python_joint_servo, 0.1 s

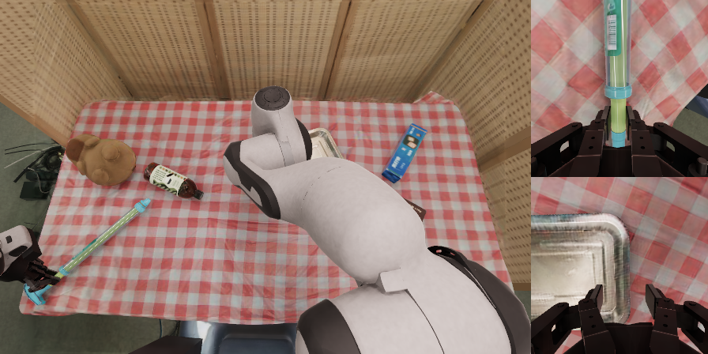R joints 15 34 6 -103 -4 137 133, 615 -24 88, 0 0 -100, -42 91 0, 48. L joints 26 17 23 -144 -11 143 55, 249 556 34, -17 -20 -96, -65 -71 27, 17. Camera 267 -36 884, 36 2 -93, 8 -100 0
right.servo_j([0.264, 0.592, 0.099, -1.802, -0.074, 2.392, 2.318])
right.gripper.move(0.048)
left.servo_j([0.458, 0.293, 0.397, -2.505, -0.187, 2.493, 0.966])
left.gripper.move(0.017)

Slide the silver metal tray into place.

right.servo_j([0.262, 0.587, 0.099, -1.805, -0.072, 2.385, 2.315])
left.servo_j([0.462, 0.311, 0.392, -2.491, -0.188, 2.487, 0.967])
left.gripper.move(0.000)
